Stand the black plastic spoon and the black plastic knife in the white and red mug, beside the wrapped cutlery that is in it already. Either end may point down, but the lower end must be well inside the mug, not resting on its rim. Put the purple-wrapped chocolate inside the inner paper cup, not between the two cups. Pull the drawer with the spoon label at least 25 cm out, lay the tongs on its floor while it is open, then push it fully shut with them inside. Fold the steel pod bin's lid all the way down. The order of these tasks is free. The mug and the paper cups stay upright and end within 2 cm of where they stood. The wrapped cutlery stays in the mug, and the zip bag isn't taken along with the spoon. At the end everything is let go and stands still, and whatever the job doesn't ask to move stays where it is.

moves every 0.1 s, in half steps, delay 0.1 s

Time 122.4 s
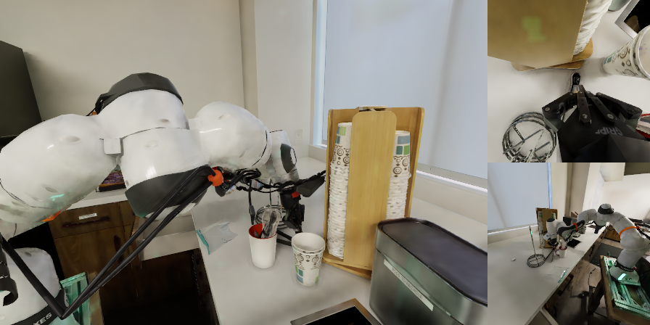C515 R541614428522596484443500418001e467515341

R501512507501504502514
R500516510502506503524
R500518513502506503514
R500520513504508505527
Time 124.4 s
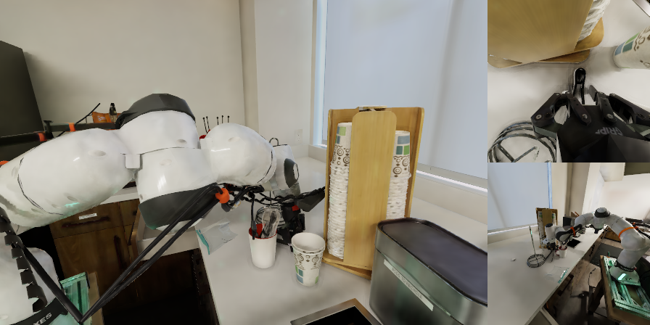C515 R540627430516597483440496420047e469522345

R512506509505502494500
R510506510505502494500
R508506507504500495500
R504506505
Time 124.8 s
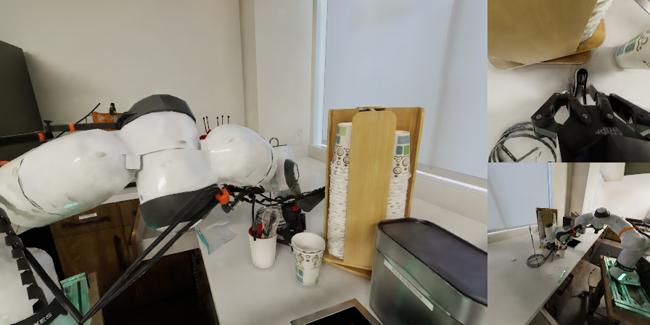C515 R541627431517597484439498421047e469523345

R501504502
R498504501
R497504500
R497504500
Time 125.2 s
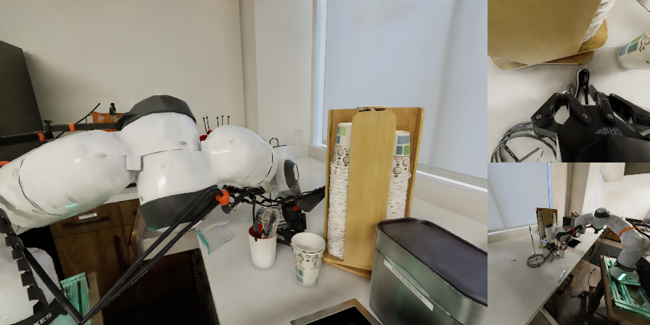C515 R542627431519597485439499421047e469523345

R497504500500500500487
R497504500500500500487
R496504498501500502491
R495506496
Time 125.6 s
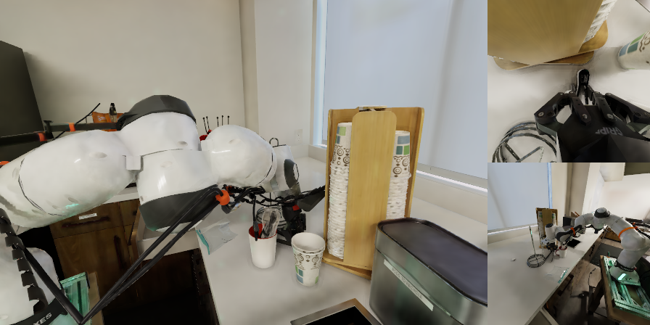C515 R542626432519597485439500421034e469523345

R495506496
R495506496
R495506496
R495506496
R495506496
R495506496
R495506496501500502492
R495506496501500502492
R495504496501500502468
R492500493500500503474
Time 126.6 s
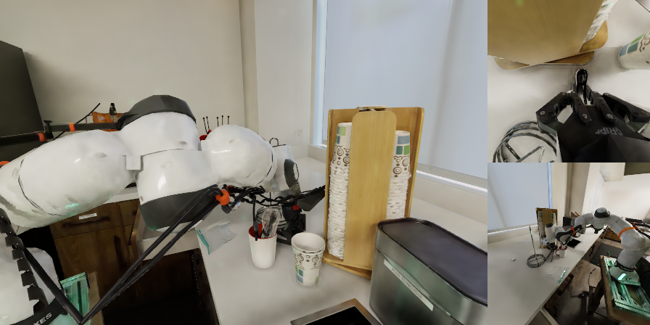C515 R542626432519597485439500421025e469523345

R492500493500500503477
R492500493500500503478
R492500493500500503478
R492500493500500503478
R492500493
R492500493
R492500493
R492500493
R492500493
R492500493
R492500493
R492500493
R492500493
R492500493
R492500493
R492500493
R492492493
R492484493
R492470493
R492456493
R492428493
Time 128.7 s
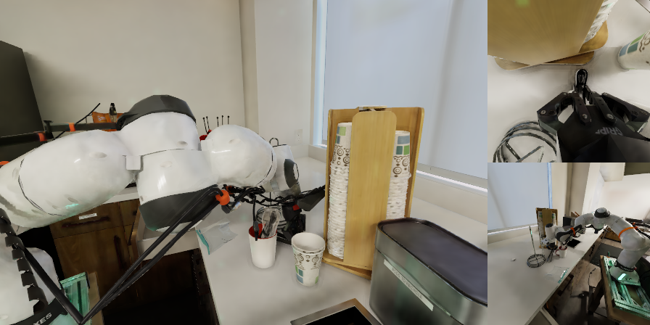C515 R542626432519597485439500421022e469523345

R492402493
R490412487
R488428481
R487450477494498502490
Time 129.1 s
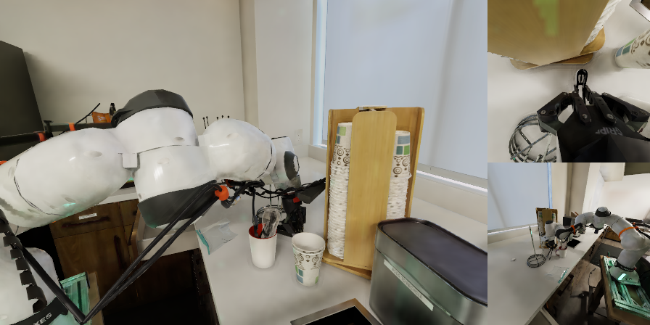C515 R543619434519597488438502421022e469521345

R486464475494498502490
R484470477494498505490
R486470478495498504490
R486472483495498504490
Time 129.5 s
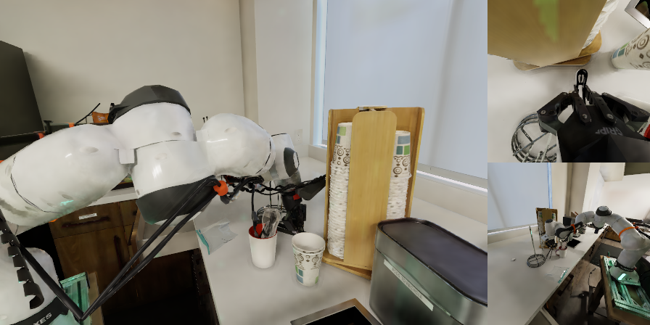C515 R542617433519597487438501421022e468519344

R492476486
R495486494
R497496500
R498504504
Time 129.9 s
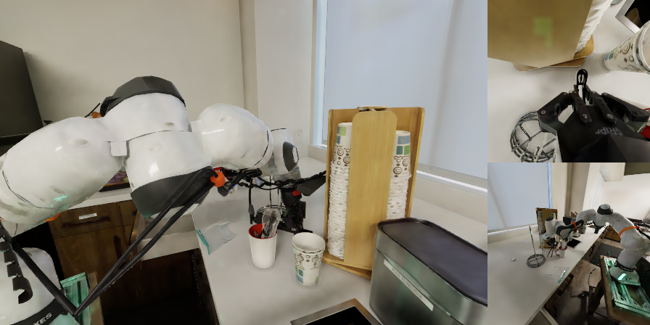C515 R541613430518597485439499421022e467516343

R499508506
R501506504
R502506503
R502506503
R502506503
R502506503
R502506503
R502506503
R502504503
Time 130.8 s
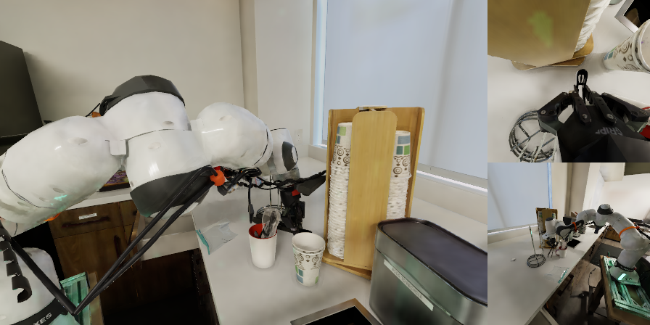C515 R541613430518597485439499421022e467516343

R505502504
R505500504
R507500502
R505500504
R505500504
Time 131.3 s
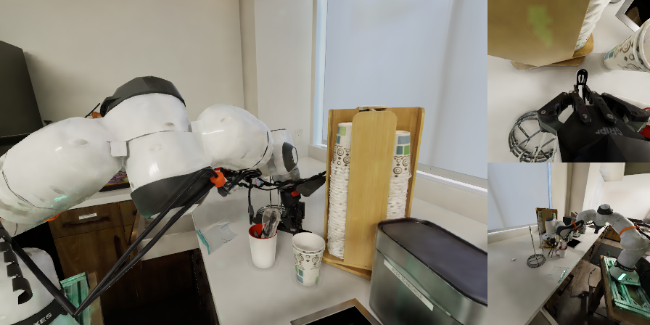C515 R541614430518597485439499421022e467516343

R504500505
R502500503
hold
hold
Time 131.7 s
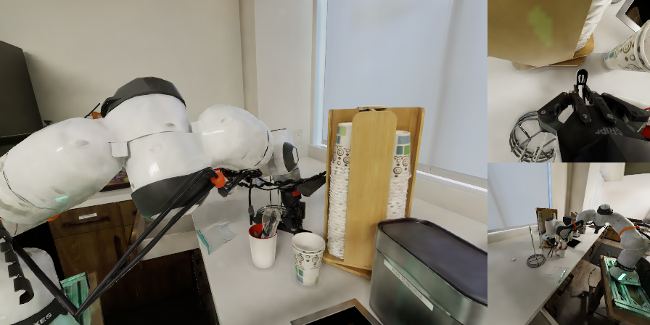C515 R541614431518597485439499421022e467516343

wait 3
R500468500
R500434500
R481404508
R457382510
R430396514
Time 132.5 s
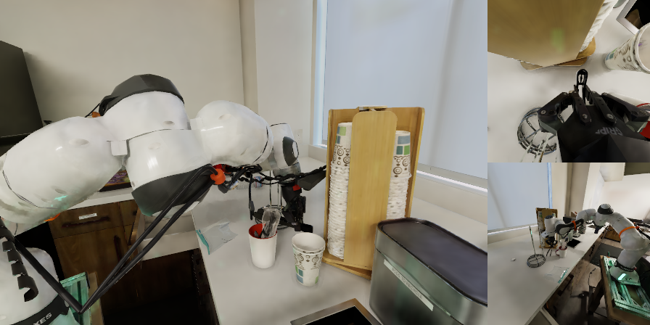C515 R542607433519597487439501421022e467514343

R410418514
R402446511493502501490
R393468509493506501490
R392480511494508499490
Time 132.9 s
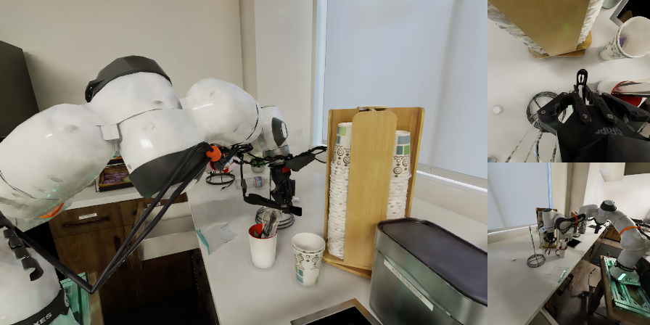C515 R533596440519597488441501420022e465508344

R396484510494508499490
R397490514494510499490
R398496516494512499490
R401498519494514499490
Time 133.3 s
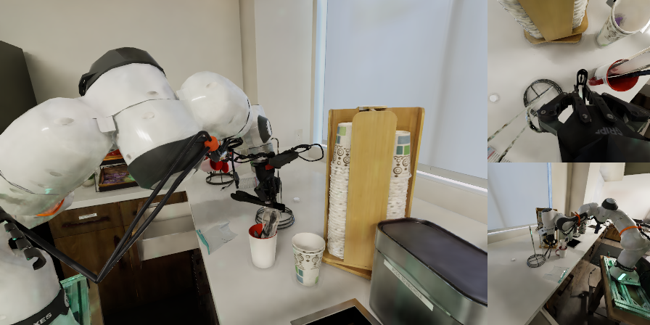C515 R520595446518598488439501420022e463505346

R400502522494514499490
R402504523494514499490
R403504522493516498490
R406506522493516498490
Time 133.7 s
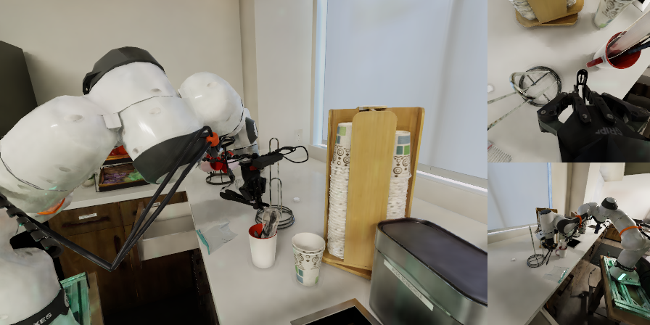C515 R507598453517598487436501423022e463505349

R406506522493516498490e491486530
R409508520493516498490
R408510521495516496490
R407514524496516498490
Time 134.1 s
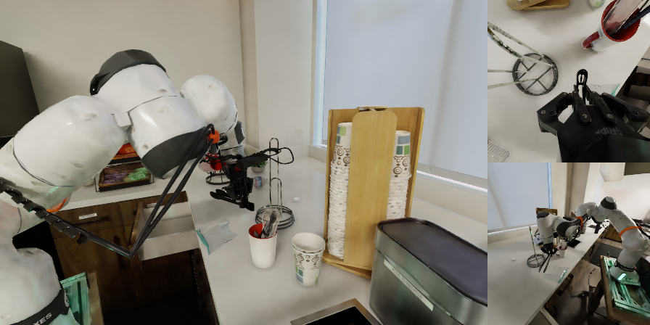C515 R494600460516598485432500426022e462505355

R409516523494518499490
R410520522494518499490
R410522524494518499490
R412522523496518501490
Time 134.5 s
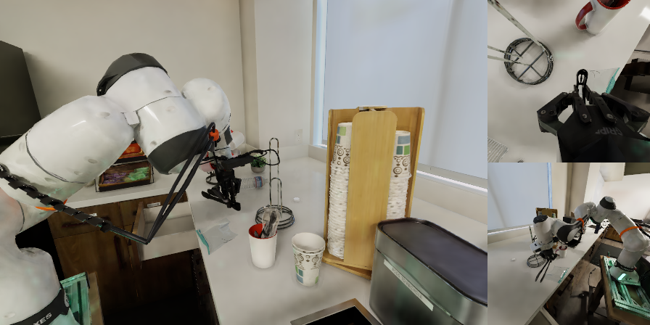C515 R482602467516597484428501430022e462505362

R410524524496518501490
R411524526496520501490
R413524525496520501490
R412524528496520501490
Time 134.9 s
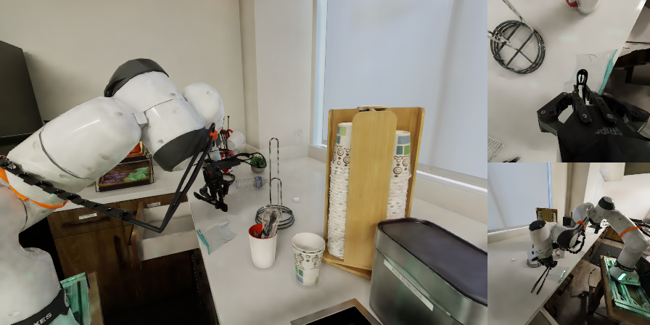C515 R469606473516597483424501435022e460506369

R415522531496520501490
R418522531496520501490
R419522533496520501490
R419522533496522501490
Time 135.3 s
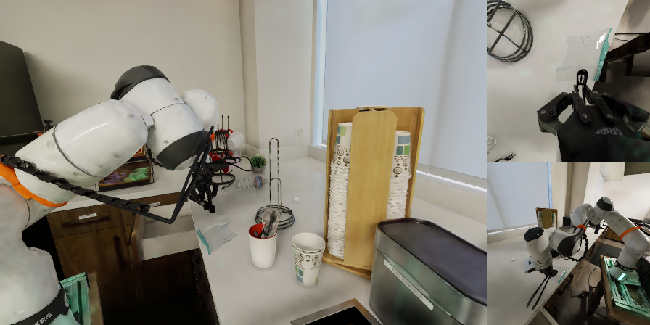C515 R456610479515597483420501440022e458508377

R419522533496522501490
R419522533496522501490
R417524534496520501490
R419522533494520502490
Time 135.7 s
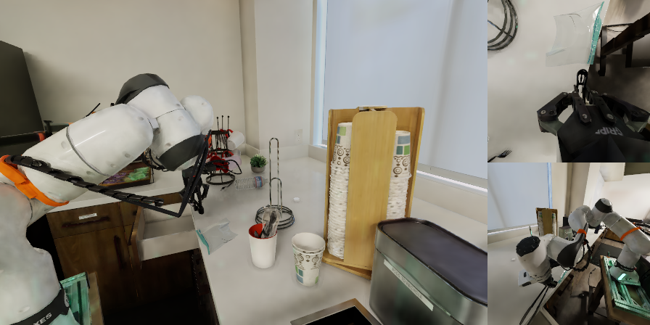C515 R444614486513597482416502446022e455511386

R419522533494520502490
R419522533494522502490
R421522531496520501490
R419522533496520501490
